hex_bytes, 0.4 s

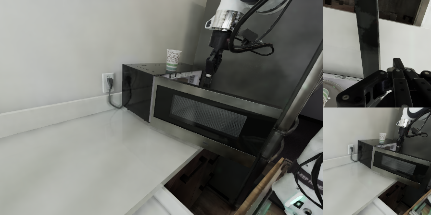R 191 110 526, -6 100 3, -54 -1 -84, 0. Camera 449, 5 42 91, 99 -12 0

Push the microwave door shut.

80E71EA587F6809805FF2
